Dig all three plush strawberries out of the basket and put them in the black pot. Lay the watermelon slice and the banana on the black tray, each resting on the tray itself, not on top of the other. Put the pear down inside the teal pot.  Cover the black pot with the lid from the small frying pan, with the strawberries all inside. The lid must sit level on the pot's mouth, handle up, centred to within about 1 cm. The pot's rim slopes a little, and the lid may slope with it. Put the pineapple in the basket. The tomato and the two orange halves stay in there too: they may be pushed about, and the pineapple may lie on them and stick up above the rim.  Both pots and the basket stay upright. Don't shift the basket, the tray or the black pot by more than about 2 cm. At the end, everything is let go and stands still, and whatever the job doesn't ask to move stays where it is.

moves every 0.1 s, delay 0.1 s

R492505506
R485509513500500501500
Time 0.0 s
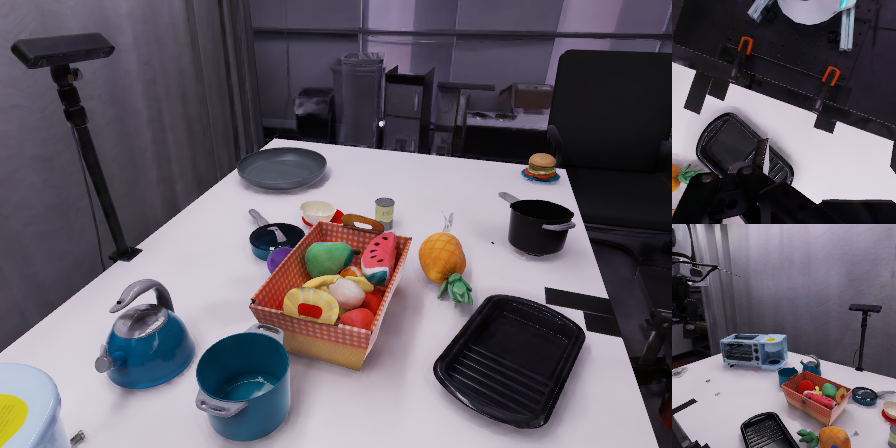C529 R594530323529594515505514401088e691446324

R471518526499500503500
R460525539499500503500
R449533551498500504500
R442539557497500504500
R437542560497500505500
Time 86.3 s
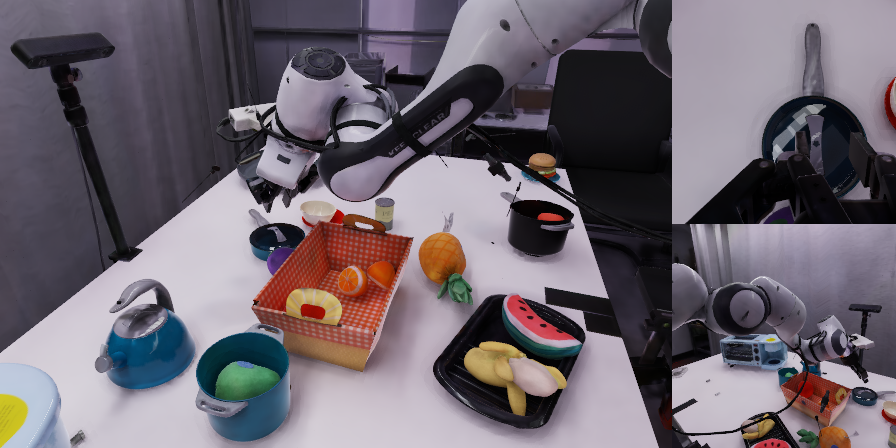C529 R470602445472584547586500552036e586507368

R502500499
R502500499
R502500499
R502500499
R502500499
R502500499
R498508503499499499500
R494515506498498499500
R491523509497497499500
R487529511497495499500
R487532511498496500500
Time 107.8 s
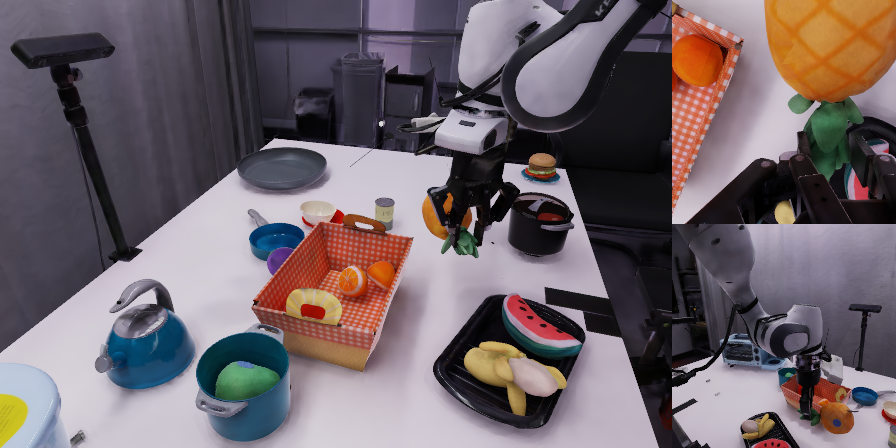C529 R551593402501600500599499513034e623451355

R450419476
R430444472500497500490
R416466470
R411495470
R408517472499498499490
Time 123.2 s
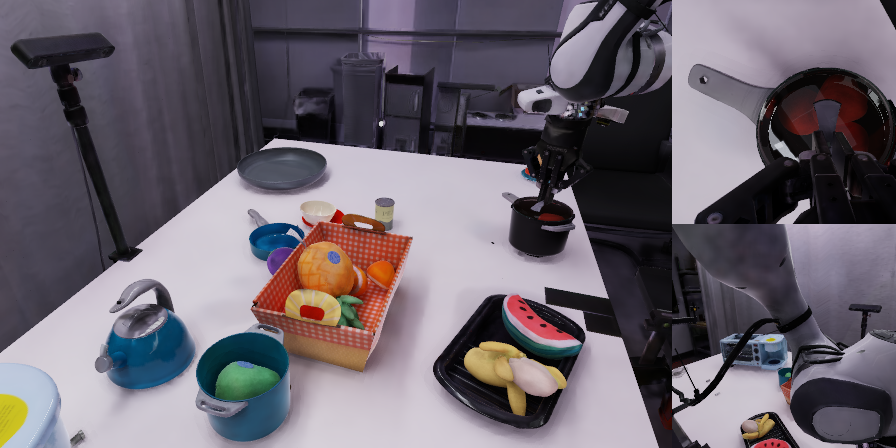C529 R603601449500600500561500421011e634454372

R496491503489499501490
R496493503494499501490
R497495500497499501490
R498496498
R499495497
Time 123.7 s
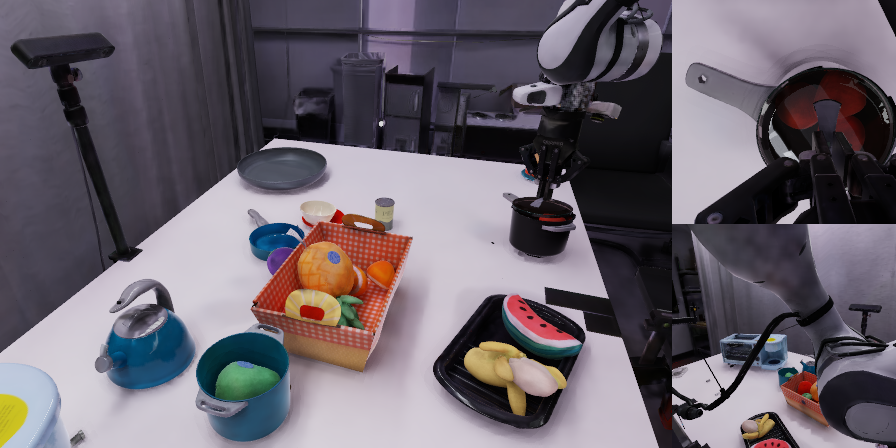C529 R602600450499599490561493421011e634456375

R500494497
R501494498
R501495499
R501495499
R501496499
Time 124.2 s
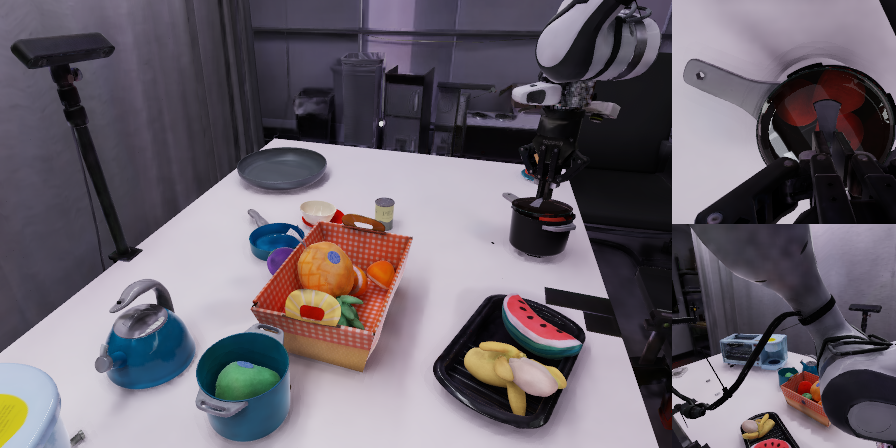C529 R602600450499599488561492421011e634456375

R501496498
R501497498
R501498498
R501499498
R501500498
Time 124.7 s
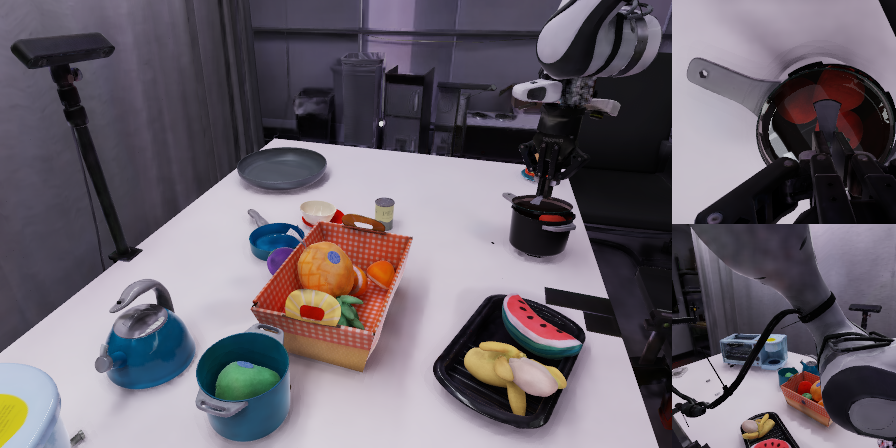C529 R602598450498599488561492421011e635455375

R501501498
R501501498
R501501498
hold
hold
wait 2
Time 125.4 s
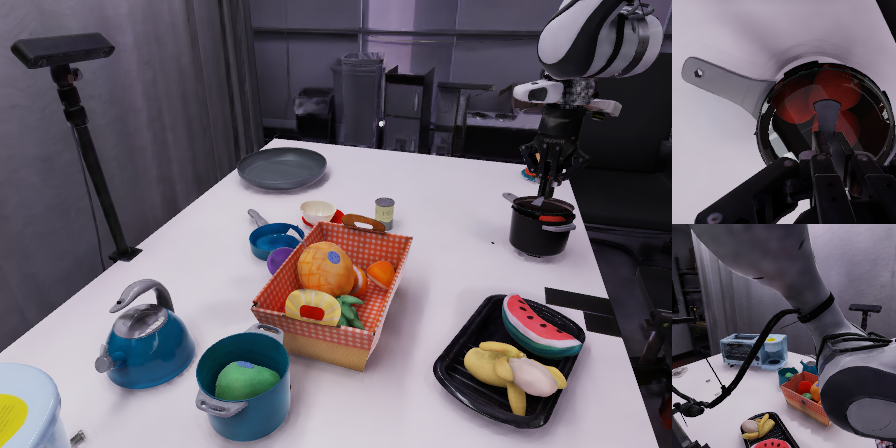C529 R602599449498599488561492421011e635455375

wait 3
R500502501
R501503501
R501504501502500501490
R501505501
R500506502
R500506502502500501490
R499507503
R499508502
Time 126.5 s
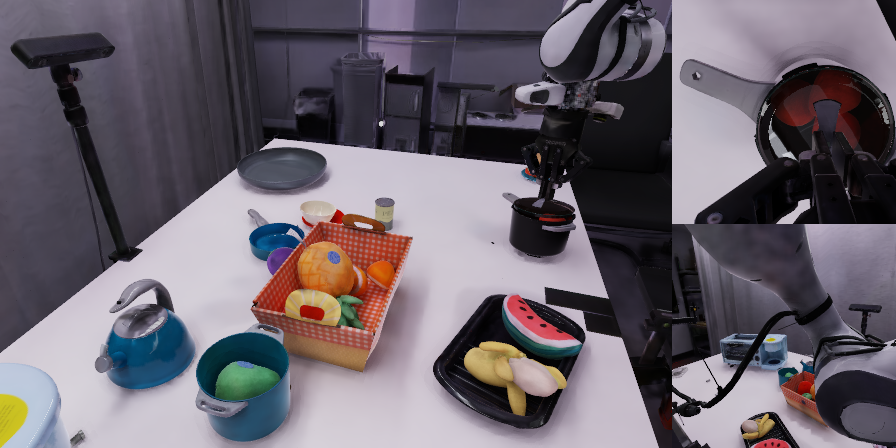C529 R603600449498599490561493421011e635455375

R500507500
R500506498
R500505498
R499504499
R498503500
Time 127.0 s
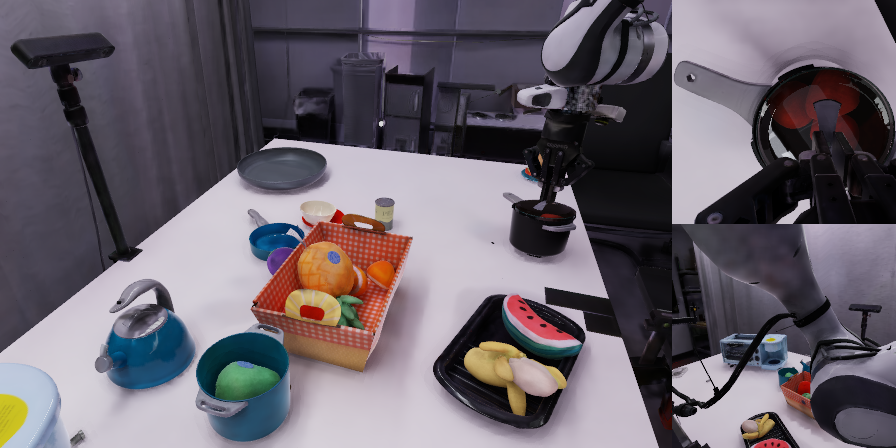C529 R603601449498599490561494421011e635455375

R498503501
R498502501501499501523
R498502501501499500523
R499502501500500500523
R499502501500500500515
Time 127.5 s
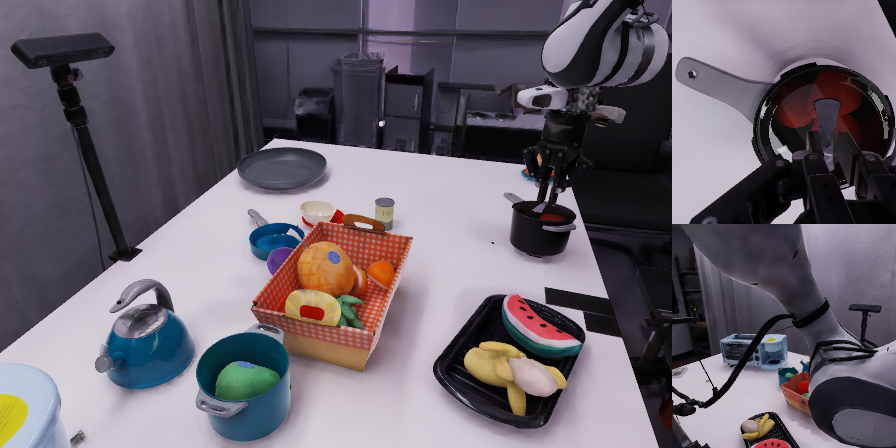C529 R603601448497600491561494421023e635455375

R500501501500500500506
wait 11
R501492499
R503483497
R503469499
R503455500
R505448499
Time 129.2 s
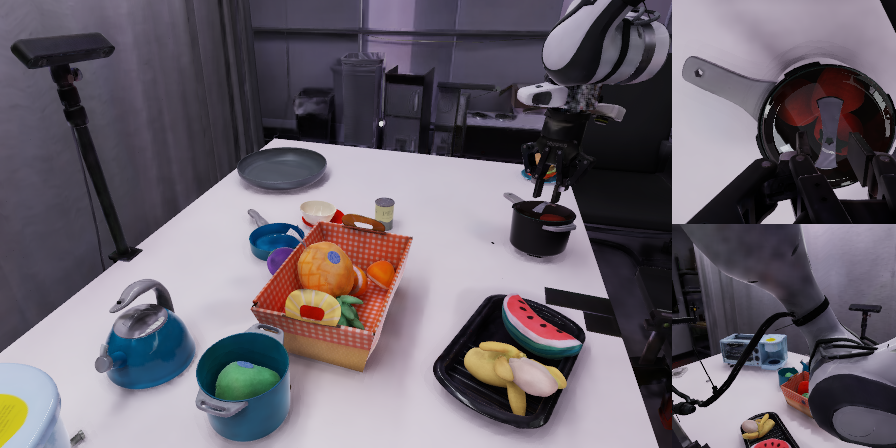C529 R602599449496600492561496421034e636454373

R507445499
R507454501
R506464503498501497500
R505477502498501497500
R506487500498501496500
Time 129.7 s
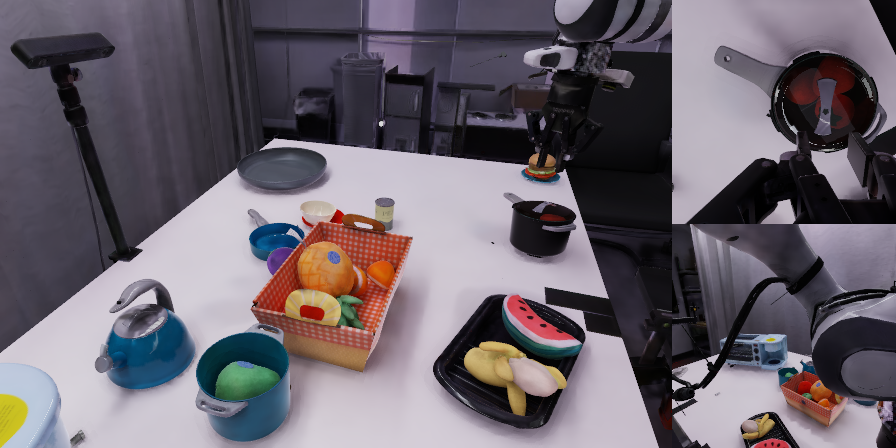C529 R602584451494600492562498422034e640449367

R507493498498501496500
R507495497498501496500
R507495497498502496500
R507495497498502496500
R505495498499501497500
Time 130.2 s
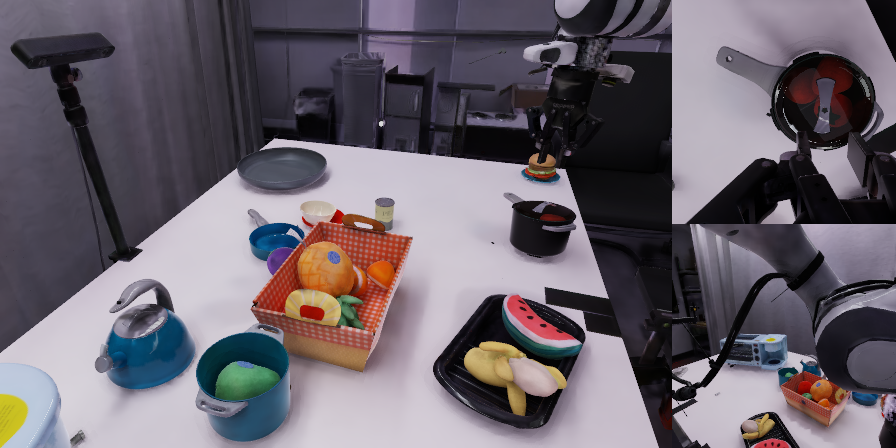C529 R602583452495600491562496422034e640449367

R502495499
R500496499
R499497498
R499499498
hold
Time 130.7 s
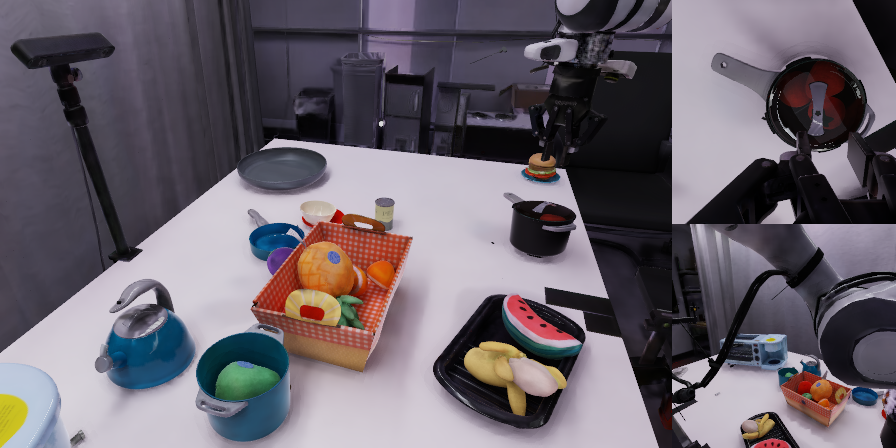C529 R603581451497600491561494421034e641449366

hold
hold
hold
hold
hold
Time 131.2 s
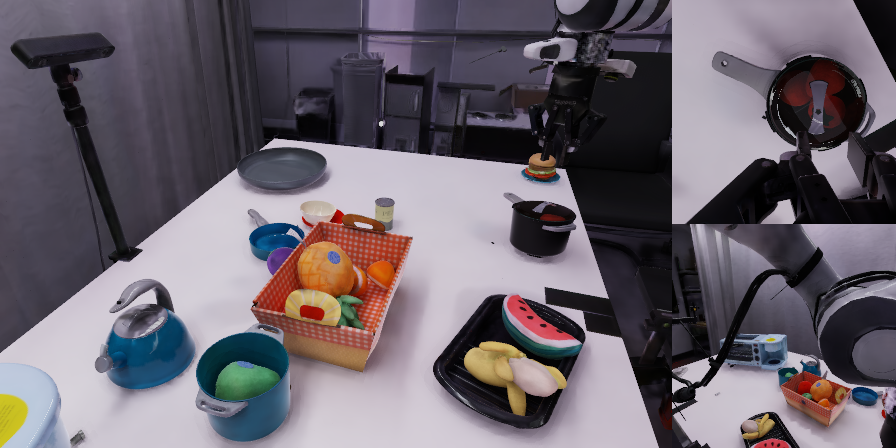C529 R603581451498600491561494421034e640449366

hold
hold
hold
hold
hold
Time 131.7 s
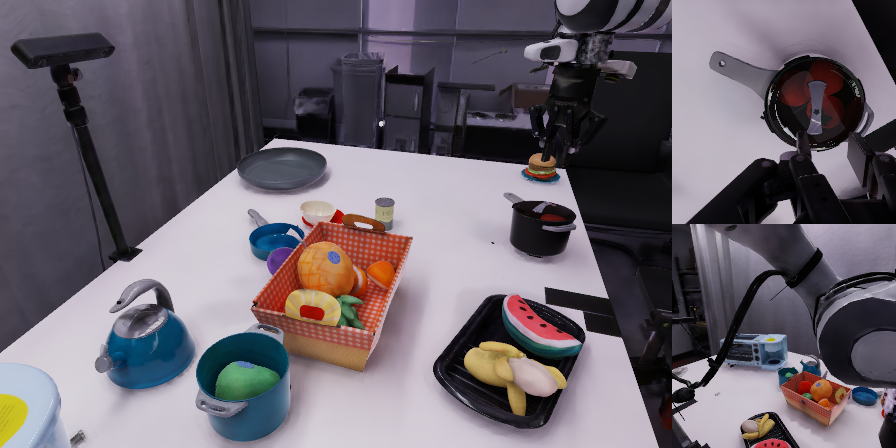C529 R603582451498600491561494421034e641449366

hold
hold
hold
hold
hold
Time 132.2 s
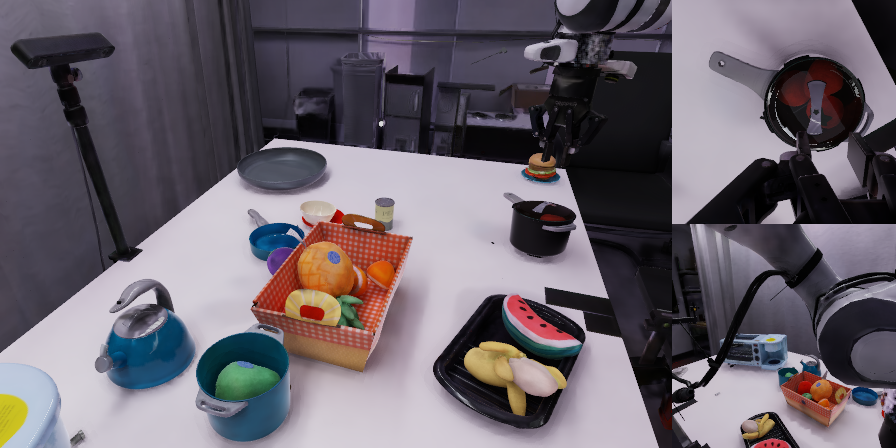C529 R603582451498600491561494421034e641449366

done
